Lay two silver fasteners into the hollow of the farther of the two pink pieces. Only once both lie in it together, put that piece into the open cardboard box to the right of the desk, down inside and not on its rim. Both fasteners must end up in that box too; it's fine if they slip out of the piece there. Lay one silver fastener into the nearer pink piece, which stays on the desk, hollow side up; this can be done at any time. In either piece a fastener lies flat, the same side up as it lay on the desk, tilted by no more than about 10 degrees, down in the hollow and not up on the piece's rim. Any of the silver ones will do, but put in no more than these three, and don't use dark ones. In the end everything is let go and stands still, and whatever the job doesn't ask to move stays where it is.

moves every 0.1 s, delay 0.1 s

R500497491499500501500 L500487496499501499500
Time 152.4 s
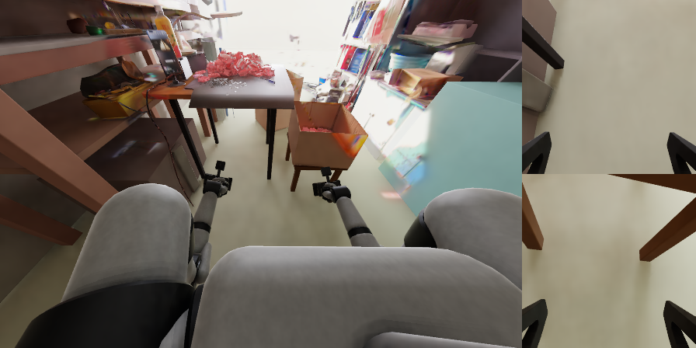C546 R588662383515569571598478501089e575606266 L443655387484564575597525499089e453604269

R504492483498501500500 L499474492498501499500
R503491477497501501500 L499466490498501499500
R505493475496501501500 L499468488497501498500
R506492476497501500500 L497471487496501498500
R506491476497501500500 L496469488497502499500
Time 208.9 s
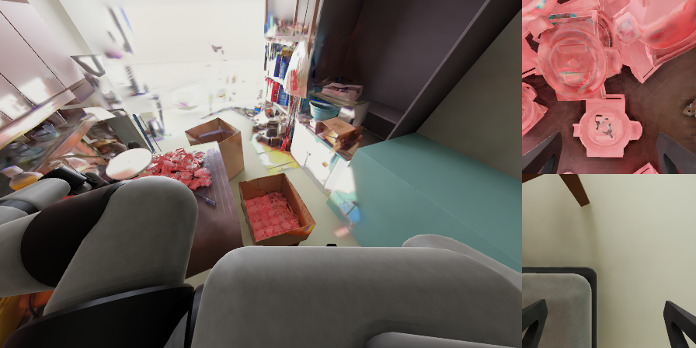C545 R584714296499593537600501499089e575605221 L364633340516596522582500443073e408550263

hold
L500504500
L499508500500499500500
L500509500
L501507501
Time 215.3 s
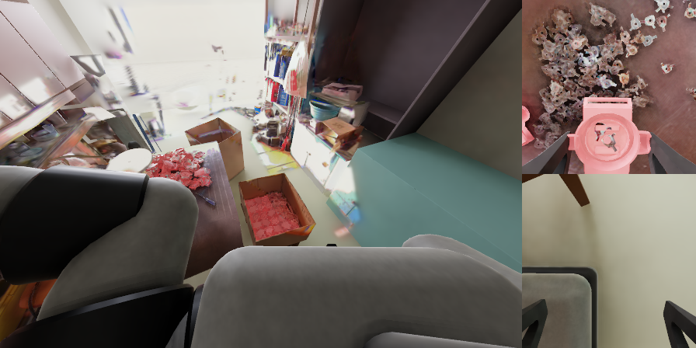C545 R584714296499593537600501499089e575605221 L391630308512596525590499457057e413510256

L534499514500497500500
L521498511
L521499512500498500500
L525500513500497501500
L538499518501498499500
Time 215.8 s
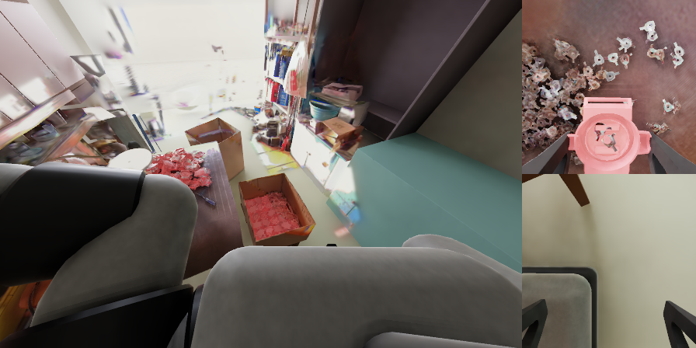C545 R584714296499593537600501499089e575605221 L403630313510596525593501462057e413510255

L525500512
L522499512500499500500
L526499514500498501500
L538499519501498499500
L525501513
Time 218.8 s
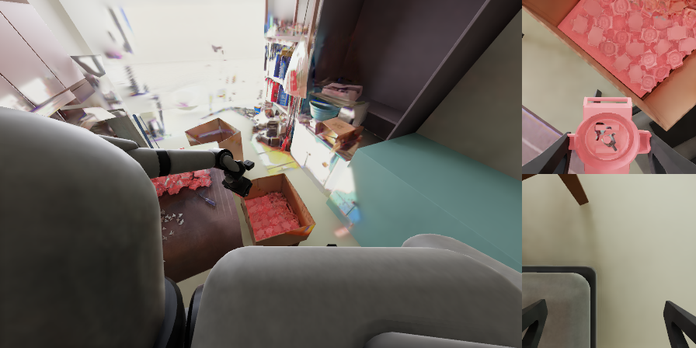C545 R585714296500593537600501499089e575605222 L483631353515596523584500446057e431539294

L527502516500503500500
L535503518500504500500
L528501511500504499500
L525502513500503499500e524498515
L525507516500504501500e531498517
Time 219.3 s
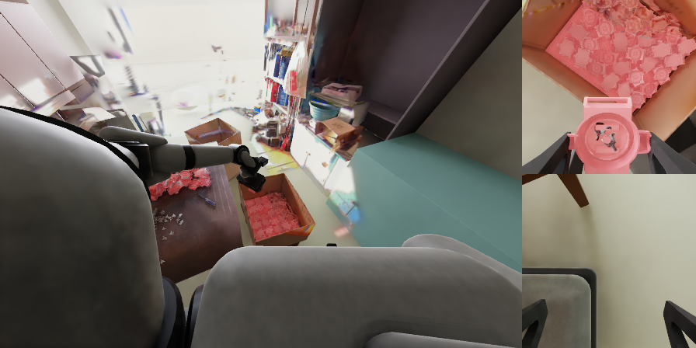C545 R584714297500593538600501499089e575605221 L493633360515596523582501443057e441542301

L536506519500505500500
L533503510500505498500
L528508509500504499500
L525514513499504500500
L532517515499505499500e539510512
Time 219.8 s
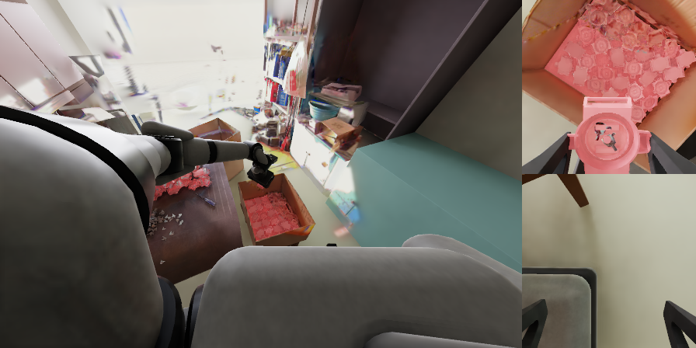C545 R584713297499593538600501499089e575605221 L505637368514596523579503439057e454543307

L529511506499504498500e529504508
L524515506
L522523510
L524530511
L525520501498502498500
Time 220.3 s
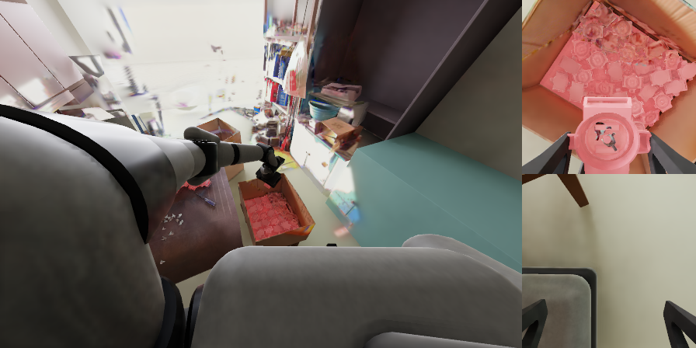C545 R584713297499593538600501499089e575605221 L514646373514596522578503437057e470548309

L520521500499502498500
L513530502
L511538502
L512528495
L516525494498501497500
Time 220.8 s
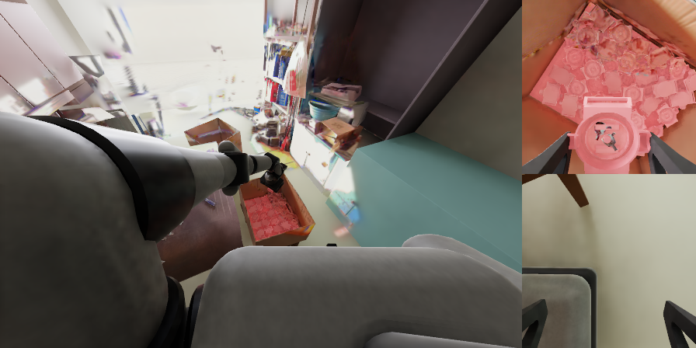C545 R584713297499593538600501499089e575605221 L518659375514597522577503437057e484556309

L516528495498502497500
L508525492498501499500
L506532489497500499500
L499525493
L497519491497499500500
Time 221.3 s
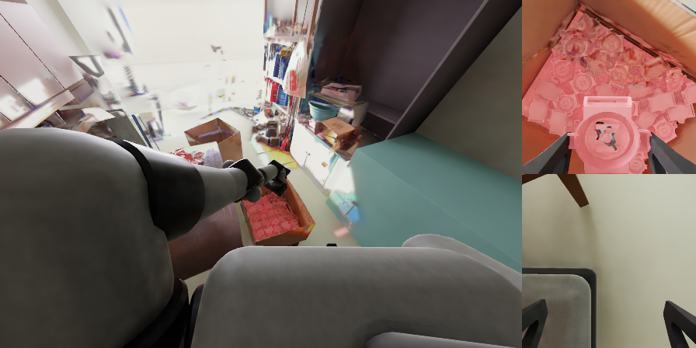C545 R584713297499593538600501499089e575605221 L523668377518595524577502436057e489565307

L502522491
L503519496
L506530491497500498500
L508539489497501498500
L508544490497500498500e530538483
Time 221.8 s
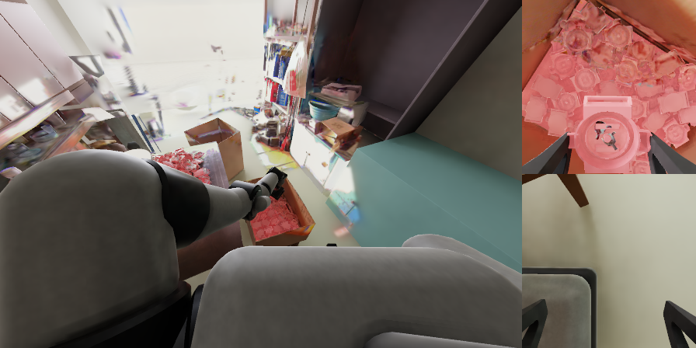C545 R584713297499593538600501500089e575607220 L519676379515596525577505436057e491578302

R501504499 L512545486498501497500
R503506496 L513531490496500498500
R500503498 L507526497e511524500
R499499501 L504527501e510526499
R499497502 L504533499e509529498
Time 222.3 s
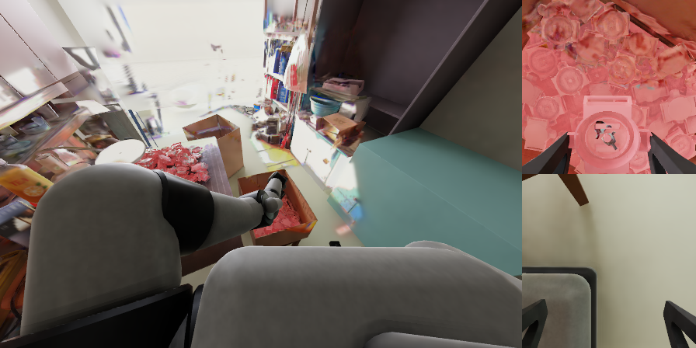C546 R587700299499593538600501500089e579600217 L524676378516596523577502437057e500577300

R499497499 L502535496500501499500
R498496498 L505527494497501499500
R498495499 L504516495
R498494501 L503515498
R499492500 L503517498
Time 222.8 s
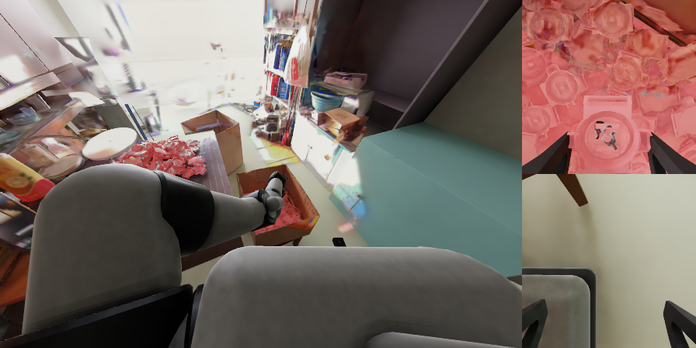C546 R586695294499593537600501500089e579602207 L523680373517596523577502436057e499581295

R500495501 L502521497
R499499498 L501519495
R499498499 L501516495
R500495501 L501513495
R500495501 L501512495
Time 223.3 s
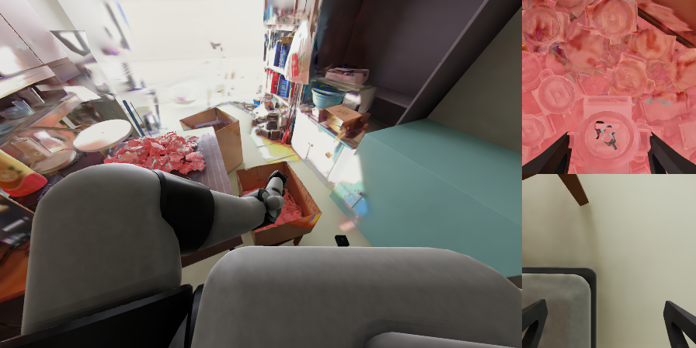C546 R588691298500593538600501499089e581603209 L526683377517596523576502436057e502584300

R499497500 L502511496
R500498499 L501511497
R500498500 L501511498
L500508499
L500505499
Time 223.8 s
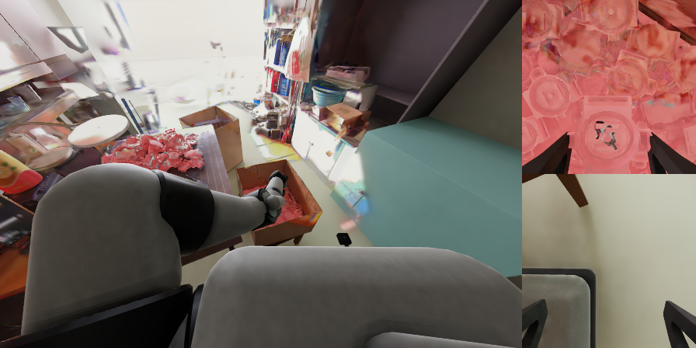C546 R585681295500593538600501499089e578596205 L523677375517596522576501435057e499577298

L501502499
R500497501 L502501499
R500498501
hold
hold
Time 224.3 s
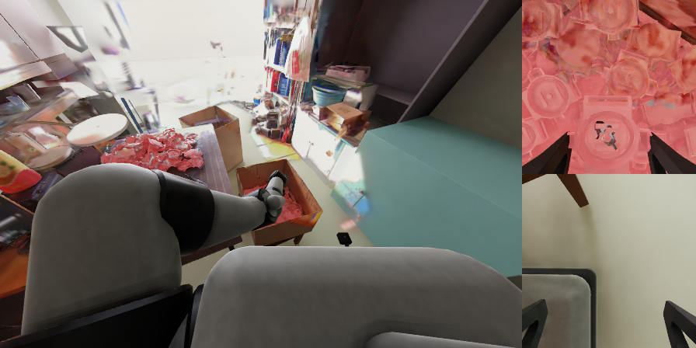C546 R584680295499593538600501499089e578596205 L523676375517596522576501435057e499577298

hold
L500504500
L500507500
L500509500
R500503499 L500509499
L499509499
L500509500
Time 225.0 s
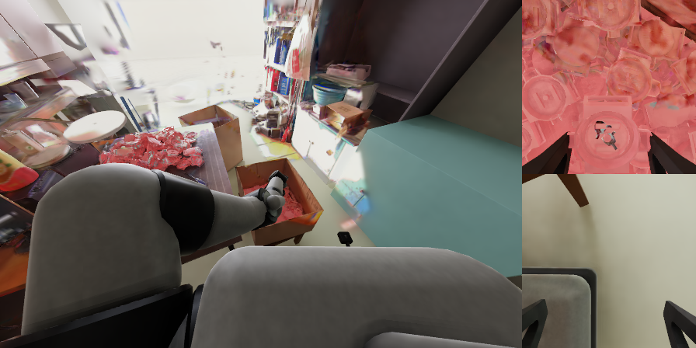C546 R586681296499593537600501500089e580599205 L523679375517596522577501436057e500580298

L501510500
L501509501
L500509500
L500509500
R500498500 L500509500
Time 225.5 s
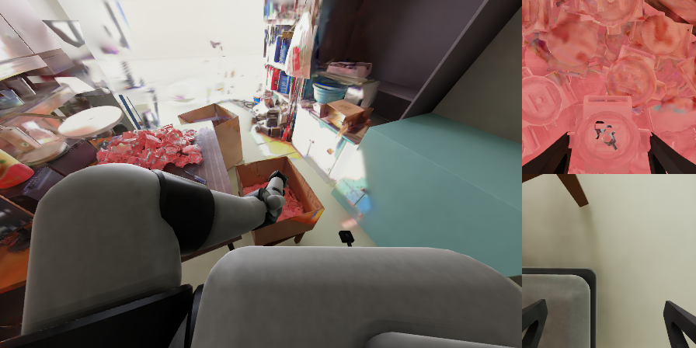C546 R584675294500593537600501498089e577596202 L522677373517596521576501435057e499578297

L501509501
L500508501
L500509500
L500509501
L501509501
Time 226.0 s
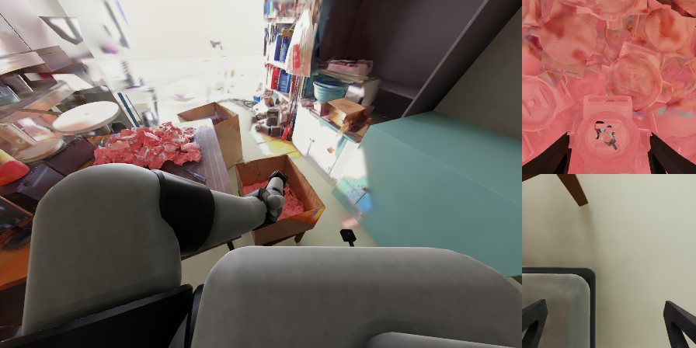C546 R586672294500593538600500499089e579596201 L524679373517596521577501436057e500579296

L501509501
L500509500
L499510500
R500498501 L500500500
R500498500 L500500500
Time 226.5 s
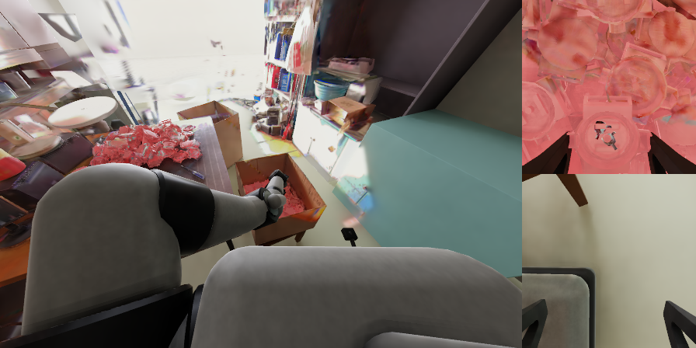C546 R584671294500593537600500500089e577597200 L522678373517596522577501436057e498579296

hold
L499503498
L499502498
L500502499
L500502498
L500502499500500500522
L500502499500500500522
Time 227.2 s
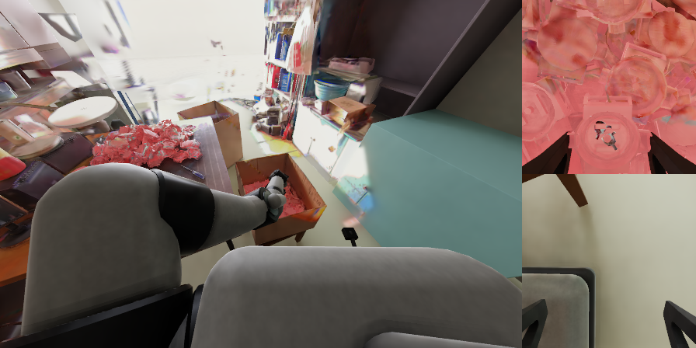C546 R584671294500593537600500500089e577597200 L522678373518596522577501436064e498579296

L500501500501500500514
hold
L499499501
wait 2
L499492501500502500500
L500485501500504500500
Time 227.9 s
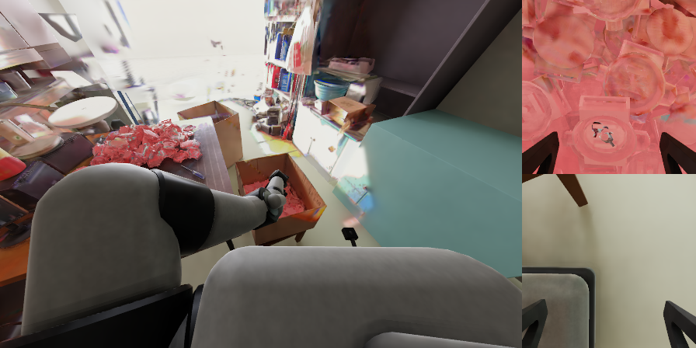C546 R584671293500593537600500499089e577596200 L521678372517596522577501436077e497575298

R499498501 L501473498500506500500
R501495504 L504463497501508500500
R501498503 L499445502503505501500e481414539
L496436509504503502500e491420525
L496442507504502502500
